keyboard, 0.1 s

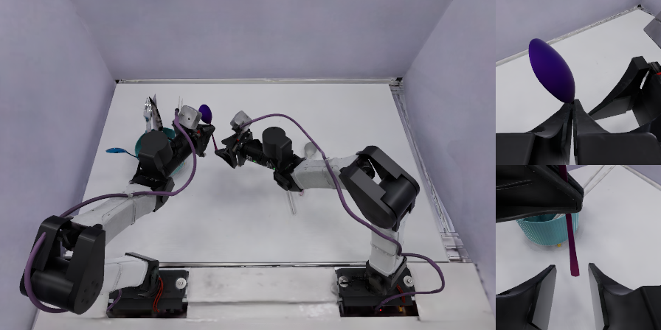R -75 713 468, -89 12 45, 45 2 89, 35. L -100 639 482, 57 3 82, 82 -2 -57, 3. Camera 857, 0 87 50, 100 0 0

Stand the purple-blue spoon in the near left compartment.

R> d12 f1 s4 k2 e2 l1 L> a6 r2 k1 q4 x3
